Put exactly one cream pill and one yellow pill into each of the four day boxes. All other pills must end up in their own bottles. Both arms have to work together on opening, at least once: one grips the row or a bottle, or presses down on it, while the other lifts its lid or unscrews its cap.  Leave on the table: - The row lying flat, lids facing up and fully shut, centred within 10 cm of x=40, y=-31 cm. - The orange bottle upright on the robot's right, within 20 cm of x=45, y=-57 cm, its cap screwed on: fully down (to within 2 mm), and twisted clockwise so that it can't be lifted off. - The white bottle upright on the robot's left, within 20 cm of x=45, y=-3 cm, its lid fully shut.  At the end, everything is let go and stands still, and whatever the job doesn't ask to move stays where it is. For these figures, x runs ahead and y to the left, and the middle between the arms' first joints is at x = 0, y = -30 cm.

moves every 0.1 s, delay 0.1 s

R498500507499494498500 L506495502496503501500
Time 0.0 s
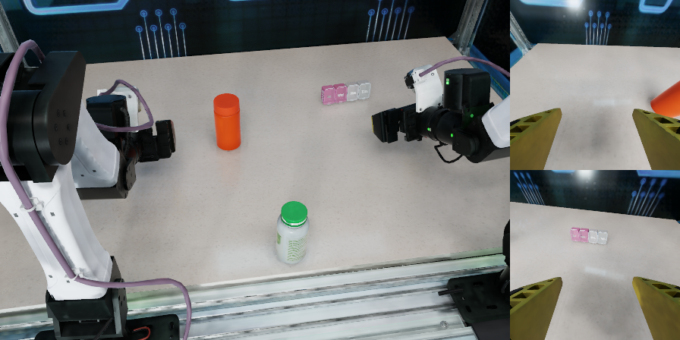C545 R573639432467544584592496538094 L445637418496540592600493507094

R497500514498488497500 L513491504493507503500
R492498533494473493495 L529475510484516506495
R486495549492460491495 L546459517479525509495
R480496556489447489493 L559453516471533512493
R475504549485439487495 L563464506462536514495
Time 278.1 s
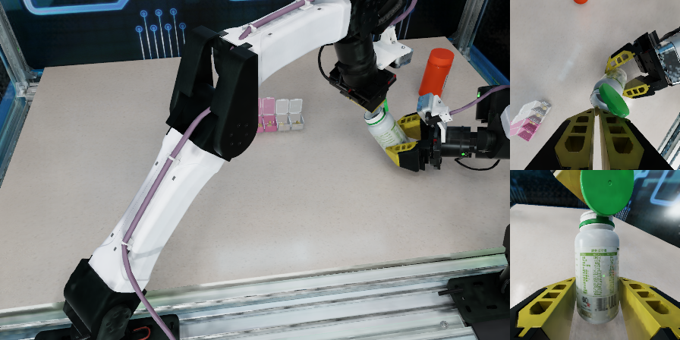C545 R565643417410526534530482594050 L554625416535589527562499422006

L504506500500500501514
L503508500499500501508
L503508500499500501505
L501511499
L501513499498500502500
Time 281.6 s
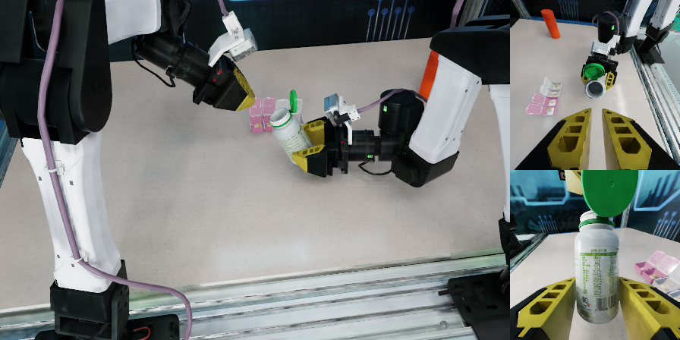C545 R518638407401511511511499599050 L501613404581558502510489401014

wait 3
L502496502
L505492503
L514484505
L521475507
L532470509
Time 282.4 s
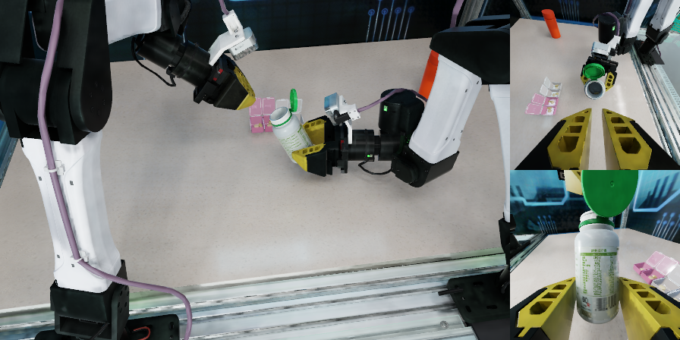C545 R518638407401510511511499599050 L501613404581558502511488401014

L538473509
L539480509498499502500
L539486512497498502500
L532495514496497503500
L526502513496497504500
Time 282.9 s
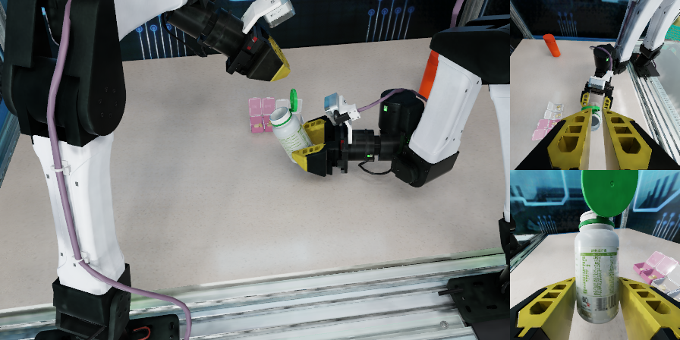C545 R518638407401510511511499599050 L516599405583555501507491401014

L519513511497496504500
L516520510498497503500
L516529510499497503500
L517536511500498502500
L516533511501498502500
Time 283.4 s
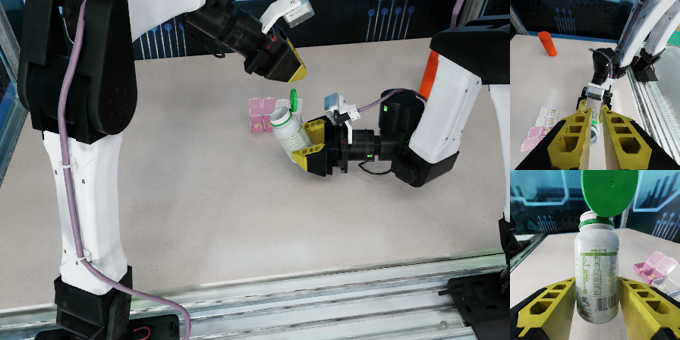C545 R518638407401510511511499599050 L522601404582557499509486401014

L515527513503498502500
L512518514504498502500
L509515514503498502500
L507513513503498501500
L507514512
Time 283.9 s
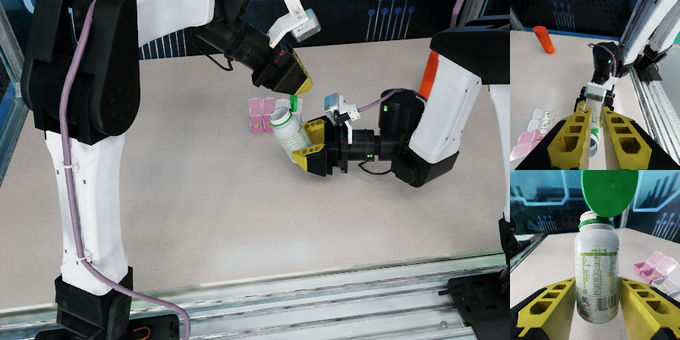C545 R518638407401510511511499599050 L525606405582557500509486401014

L506514511
L506512511
L505511509
L504508506
L502503503
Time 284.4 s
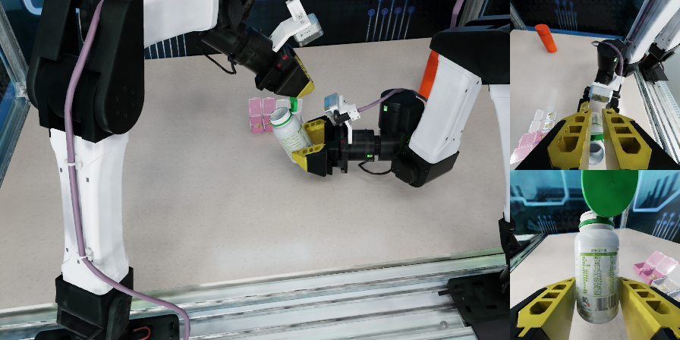C545 R518638407401510511511499599050 L526609407582558502511488401014

hold
hold
hold
L496502499
L492504498
L485506497
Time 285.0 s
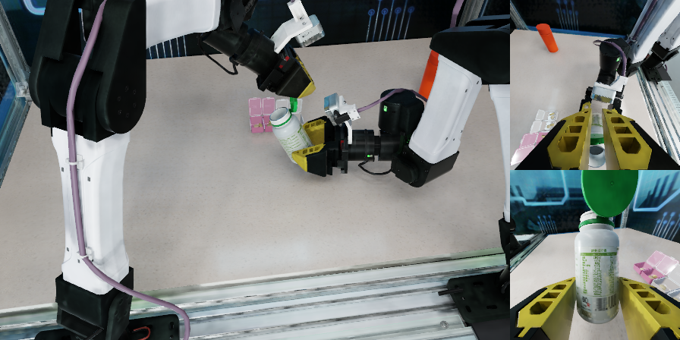C545 R518638407401511511511499599050 L526609408581558502511489401014

L479505495
R499496501 L473503493
R499493501503499503490 L469499492
R499492501504500503490 L470500490
R499493501504499503490 L472499487
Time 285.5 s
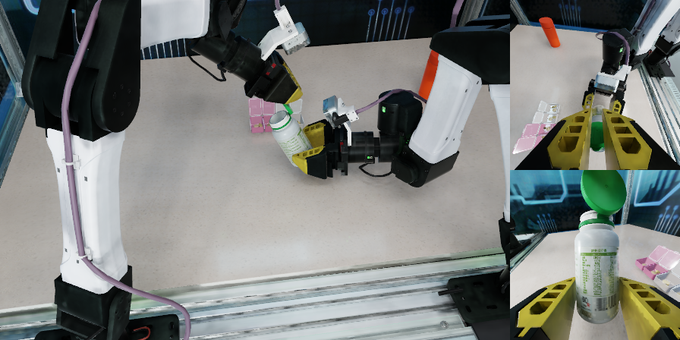C545 R518639407401512511511501599050 L520613409581558504513489401014

R500497501 L476498485499503500500
L479495485500503499500
R500503500 L482497485500503498500
R500504499 L485500485500503498500
R500504500 L489502486500503498500
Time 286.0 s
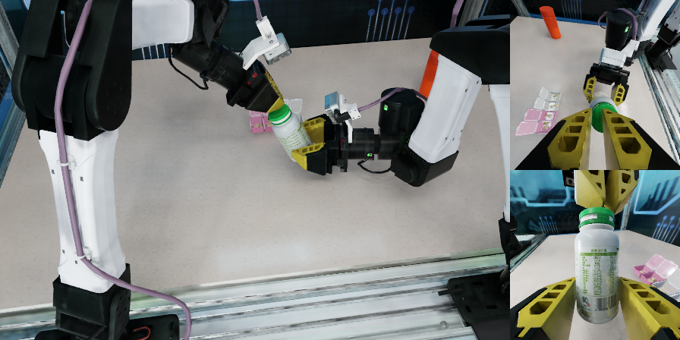C545 R517637407401509510510497599050 L513617408580560504513489402014

R501503501 L492503487500503498500
R500501501 L496503489500503498500
L499504490
R500498502 L500504491
R500497502 L500504492
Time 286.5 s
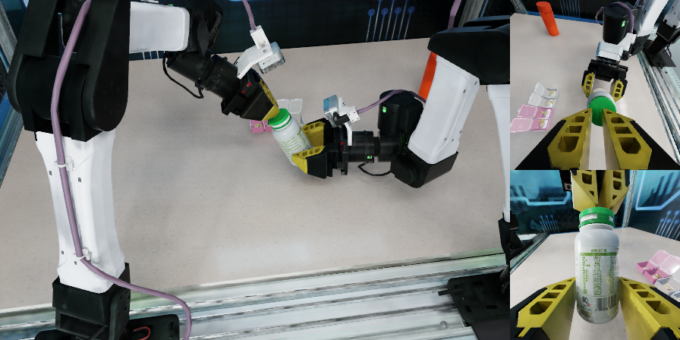C545 R517639406401511509509500600050 L511620406581559503513488402014

R500495502 L500502491
R499494502 L499501491
R499494502 L499501490
R499494502 L499501490
R500495502 L499501490
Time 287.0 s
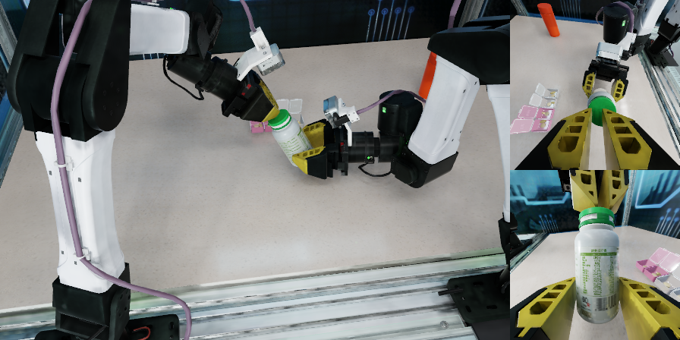C545 R518639406401512510510501600050 L512621407581558504512490401014

R500495502 L499501490
R500495501 L499501490
R499495501 L499501490
R499495501 L497496490497501500500
R499495501 L494492490496501500500
R499495501 L492488491496501500518
R500497501 L490485492496501500518
R500499500 L489486490496501500540
R500503500 L489487488496502500532
R500505499496501498490 L490489487496502500534
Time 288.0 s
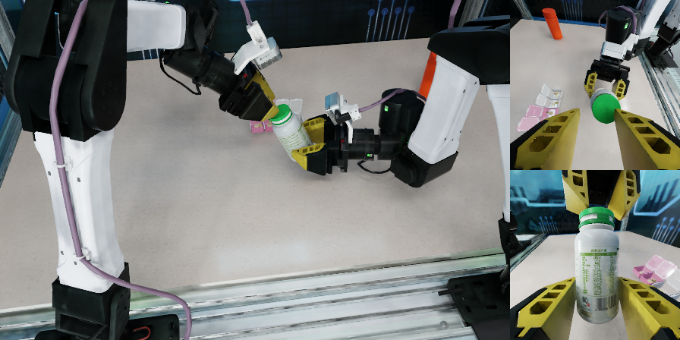C545 R517637407401508510510496599050 L510619408582558505513490401053

R501506499496501497490 L492487488497502500518
R502511497494501496490 L494485492499502499509
R502512496494500496490 L494484494
R502513496494500496490 L495484496
R502512496494500496490 L495483497
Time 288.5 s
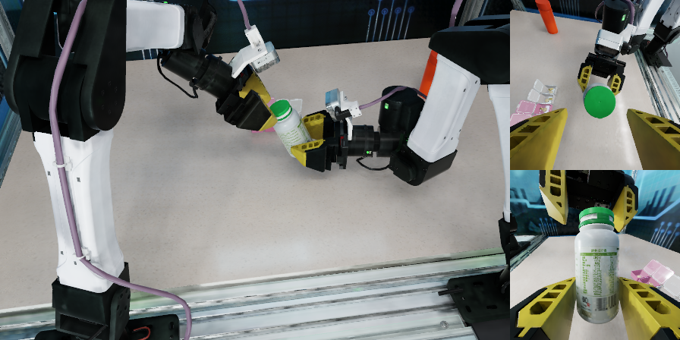C545 R517635408401506510510494599050 L509620406581559502512486402079

R502510496495500497490 L495483497
R502507497497500498490 L495483497
R501503498 L497484497
L499486496
L501489496
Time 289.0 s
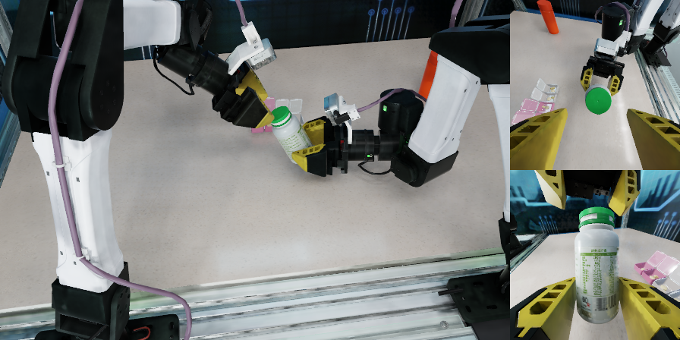C545 R518638407401510510510499600050 L508618406581559502512486402079

L501493498
L501497499
hold
hold
hold
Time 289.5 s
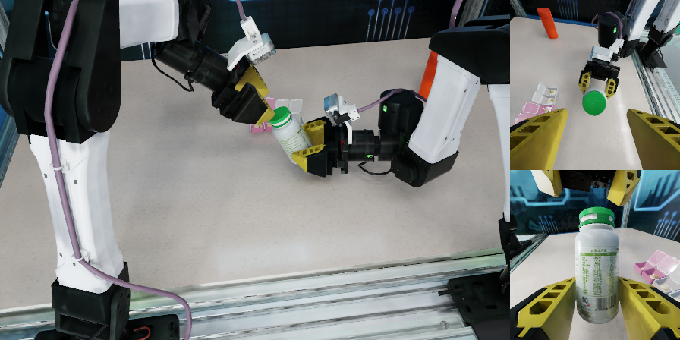C545 R518638407401511510510500600050 L508615405582558501511487401079

L502503501
L504505501
L509509501
L514515501500500501500
L515519501
L516524500
L511525500
L508524502499498502500
L505521503499498502500
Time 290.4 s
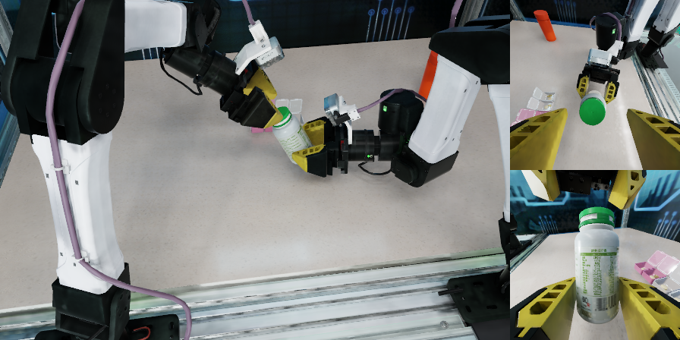C545 R518638407401511510510500600050 L512617404583556501509488401079

L505520502498498503500
L504519502498499503500
L504519501498499503500
L503519501498499503500
L503519501498499503500
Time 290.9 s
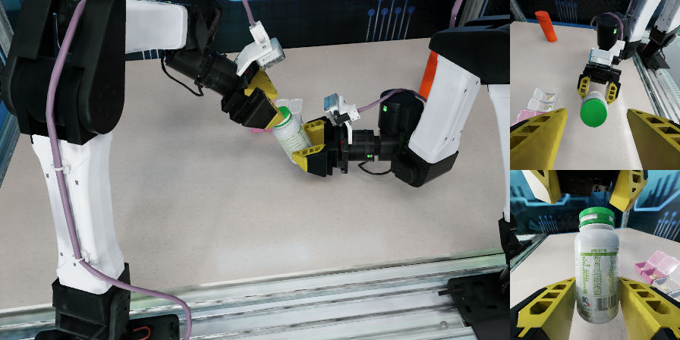C545 R518638407401510510510499600050 L512617405583556502510489401079

L502519501498498503500
L501517502497498503500
L500511502498499502500
L500504502
hold
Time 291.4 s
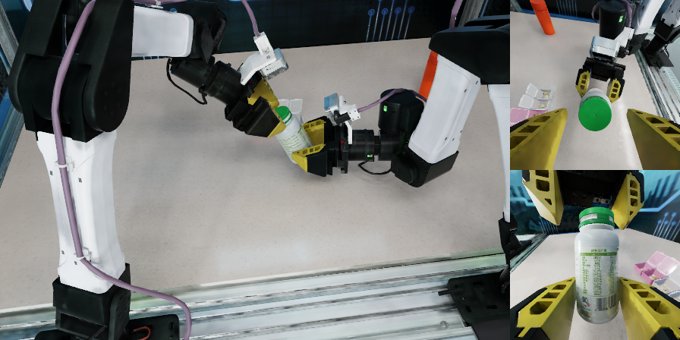C545 R518638407401510510510499599050 L513622405581558501511486402079

L500497501
L500497500
L500497500
L500498500
L500497500
L500498500
L500498500
L500498500
L500498500
L500498500
L500498500
L500498500
L500498500
L500498500
L500498500501500500460
L500498500501500500460
L500498500501500500466
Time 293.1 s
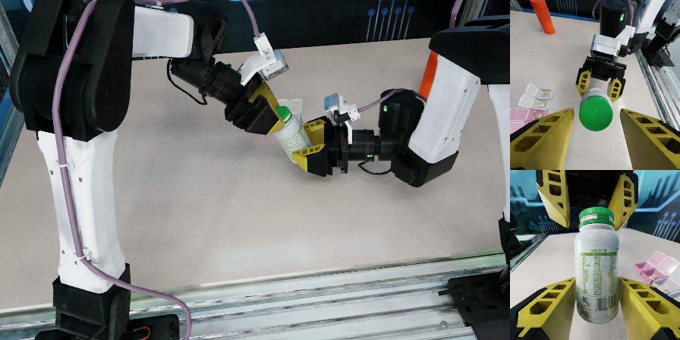C545 R518638407401510510510499600050 L513623405581558501511487402051

L500498500500500500486
L500498500500500500488
L500498500500500500488
L500498500500500500488
L501498500
L500498500
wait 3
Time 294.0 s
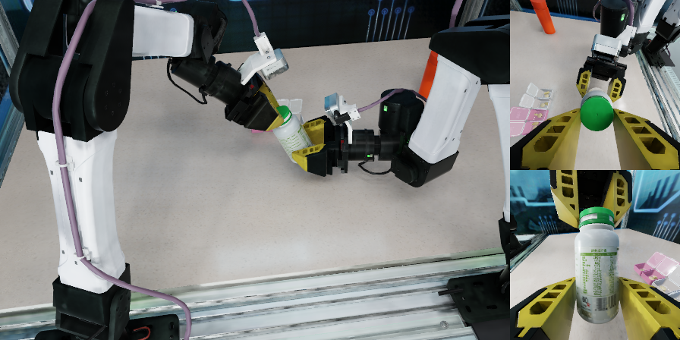C545 R518638407401510510510498599050 L513622405581559502511487402040

hold
R500501500499500500540
R500501500499500500540
R500501500499500500526
hold
hold
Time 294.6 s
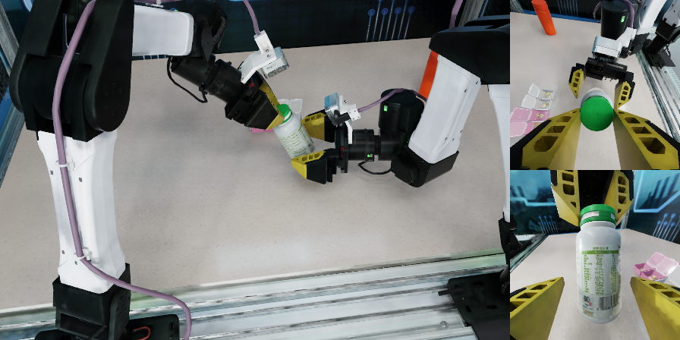C545 R518638407401510510510499599088 L513622405581559502511487401040

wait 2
R505500500
R509499499
R521495497 L500496499
R532491495 L500491499
R539479496 L497480500500499500490
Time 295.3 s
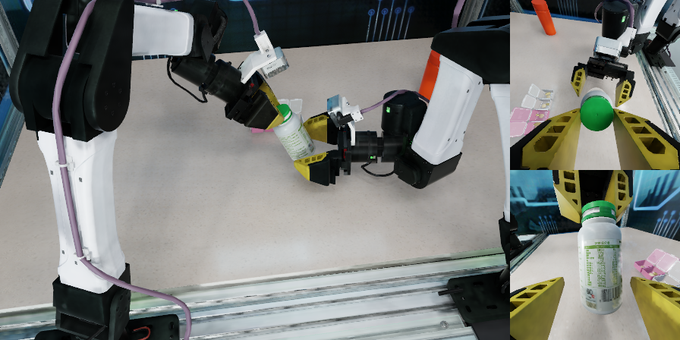C545 R520638406401511511511500599088 L513622405581559502511487402040

R538472493502497500500 L495470502500498500490
R529473499501494497500 L478471508499491502490
R522479506499492494500 L463477512498484504490
R511502527496489488500 L441490518494475506490
R504521544494487484500 L429501524492469509490
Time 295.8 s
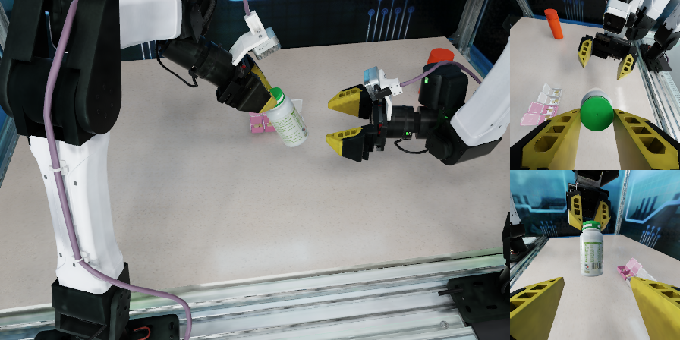C545 R532624410401510513512493599088 L507613408580559508519487403040

R501538555493485480500 L424511524489466510490
R502556554489484478500 L423517522488465511490
R503564548486484477505 L423520520487465511490
R504562549486483478505 L423519520487465511490
R506551537488485481500 L422517521488465510490
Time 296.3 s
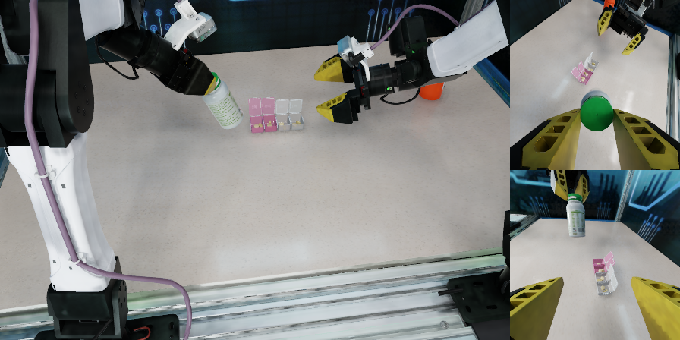C545 R529629438404529502499488599091 L479614419566568532557483419040

R509544523488488484500 L421515523489464510490
R512536500487492489500 L420513527489464511490
R513528483486495493500 L419515529489463511490
R511521481487497496500 L418519529488463510490
R509516488490498498500 L417522526487462510490
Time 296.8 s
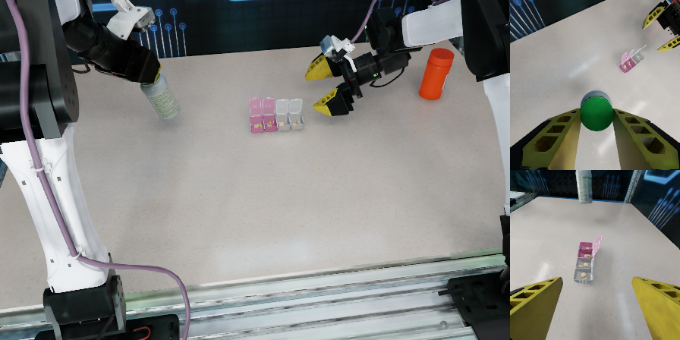C545 R529638449410543492487490599092 L450616429542577548586484451040

R507514492492499500500 L416521525488462510490
R507513494492499500500 L415520524488462510490
R506511495493500501500 L417520522488462510490
R504507495494500501500 L419521520489463510490
R501501496496499502500 L435527513490469508490
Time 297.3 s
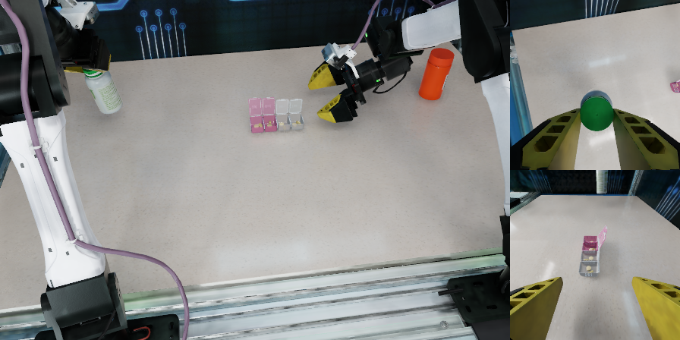C545 R531642447411545489486496599092 L423619440515584551599489488040

R498498496498499502500 L449532506491475507490
R498498498 L467535501492483505490
R498498499 L478535500494488504490
R499498500 L483529501497491504490
L485528502498493504490
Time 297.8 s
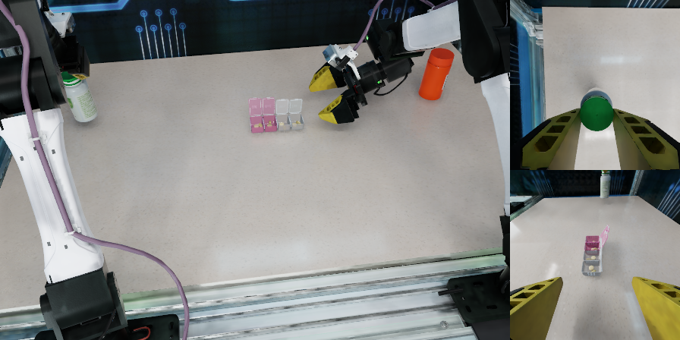C545 R531642446411544488485499599092 L408627444500589546599494512040

L485526503499494504490
L485522505500494504490
L485519505500494504490
L485518504500494504490
L485517504499495504490
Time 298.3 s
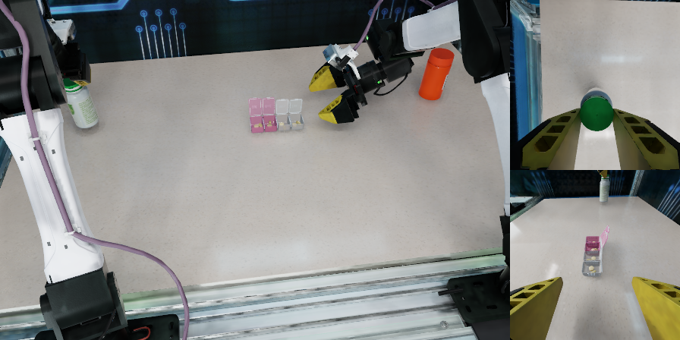C545 R531642446411543487485499599092 L408630443500589545599494513040

L486517503499495504490
L486516503499495504490
L486516503499495504490
L487516502499495503490
L490513501499496502490
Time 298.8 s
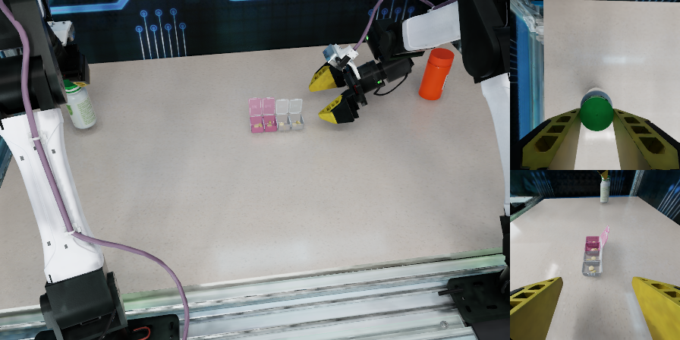C545 R531642446411543487485499599092 L406632444497589545599496515040

L494506500
L497504499
L499504498
L500504498
L500504498
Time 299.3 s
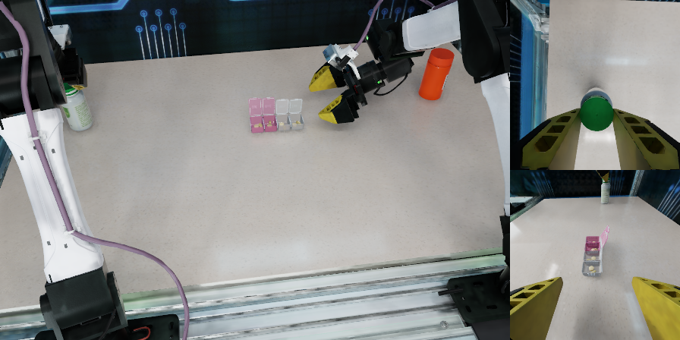C545 R531642446411543487485499599092 L404633445494589545598498518040

L500504498
L500504498
L500504498
L500504498
L500503498
L500503498
L500503498
L500503498
L500503498
L500503498
R497505500 L501503498499500499540
R495510500 L500503498499500499540
R490520499 L501496498499500499527
R485529498 L503478502
R479534495 L504458504504502501500
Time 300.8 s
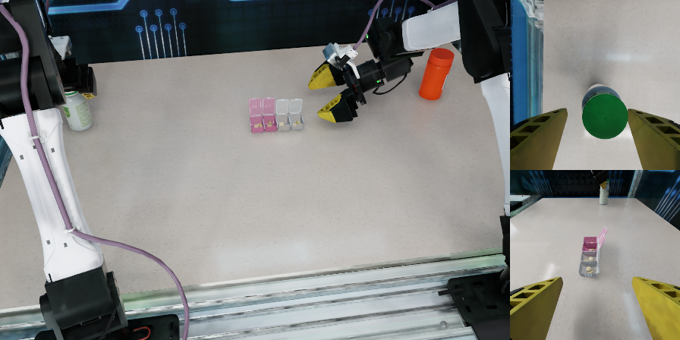C545 R530642448410543489486496599092 L403639443495591541598497519079

R475535492496500499500 L504443506505502501500
R475528493497501498500 L509439505506502501500
R477522495 L515445501504501501500
R482517498 L537462490
R487516498 L555465485503501500500
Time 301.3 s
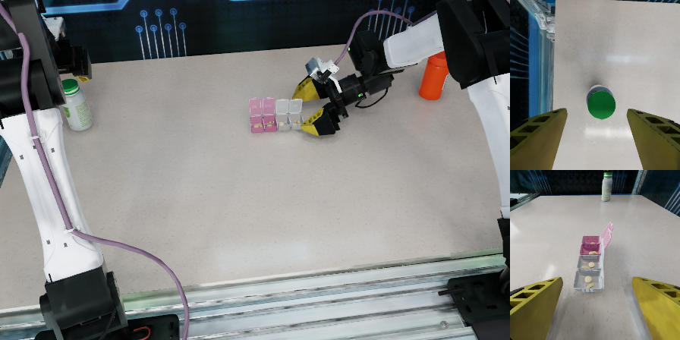C545 R521649446410542487485497599092 L403629443494591541598498519079

R493516498498502498500 L576464483506503499500
R497516497498502498500 L584458486510504500500
R498517496498501497500 L580461499518513497500
R499516495497501497500 L575469509523522493500
R499515496497501497500 L574482519529536487505
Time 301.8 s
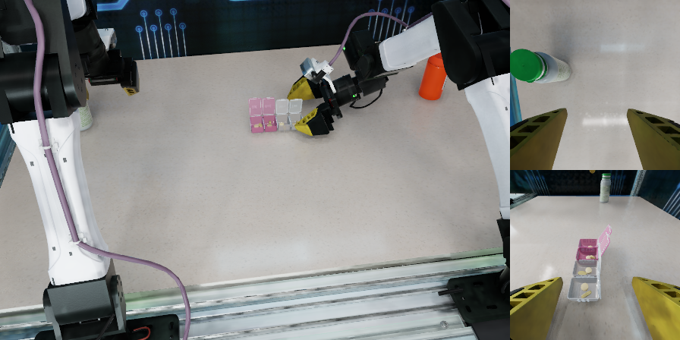C545 R519649447410542489486496599092 L431630433499593536599497510079

R499515496497501497500 L578488527533549483505
R499514495498500498500 L584487532538558480506
R499510496 L592482536542565478500
R499504498 L596484535542568477505
L598493529540570476500
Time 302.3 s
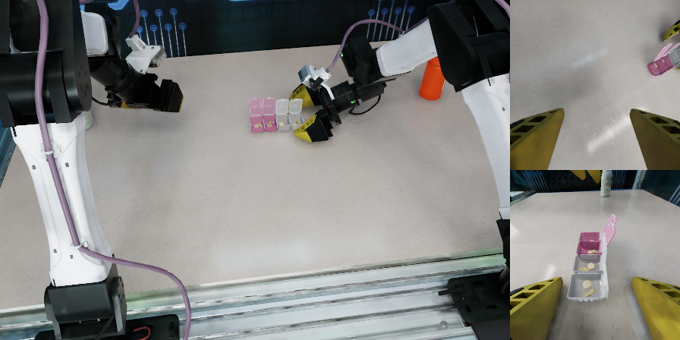C545 R519653445411543488486499599092 L456639436540580546588480457087

L595493522539568476505
L592482522541567474500
L576470517537555477500
L561466507530544479500
L540465494518529484500
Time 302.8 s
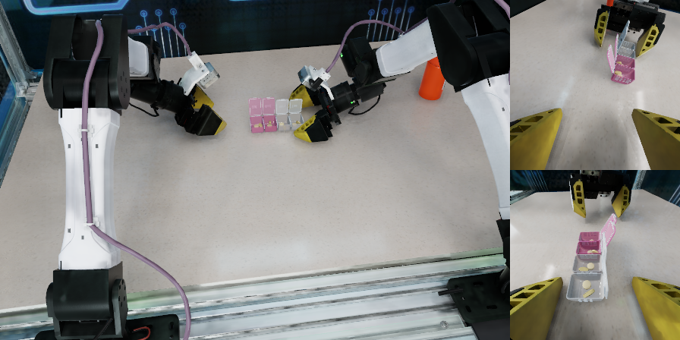C545 R519653445411543488486499599092 L484650444581555522532490406092

L526466491511518487500
L518468491507511489500
L516469494505508491500
L515470496504506491500
L515471496504506491500
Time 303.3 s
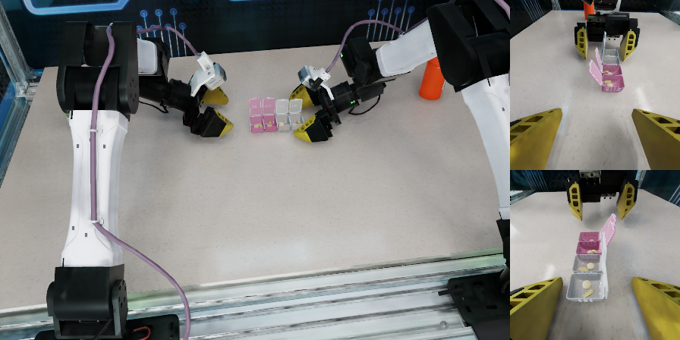C545 R519653445411543488486499599092 L488649442586548513517497401092

L514472498504505492500
L511476499504504494500
L507481500503502496500
L503486500502501498500
L500489501
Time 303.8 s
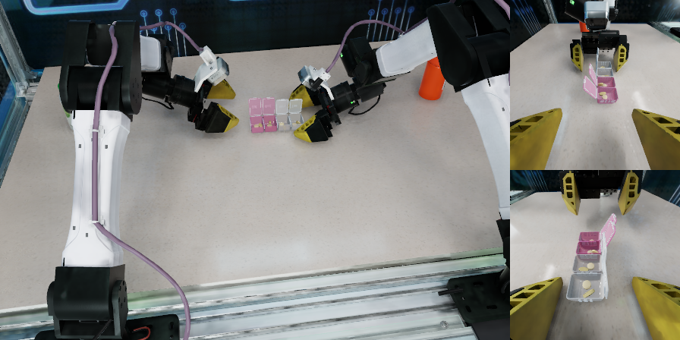C545 R519653445411543488486499599092 L492645441590542510512498401092

L499490501
L499492502
L499494502
L499498501
hold
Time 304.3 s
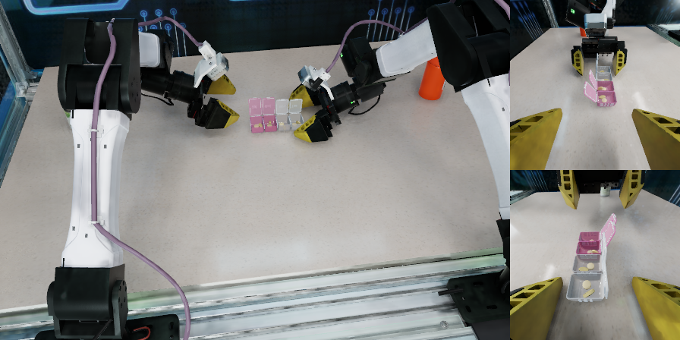C545 R519653445411543488486499599092 L492642441590542510511500401092

L499502501
L499502501
L499502501
L499502501
L499502501
L499502501
L499502501
L499502500
L499502500
R500500498500500500492 L499503500
R500501497500500500492 L499502500
R500501495500500500484 L499502500
R500502493500500499484 L499502500
R500503493500501498484 L500502500
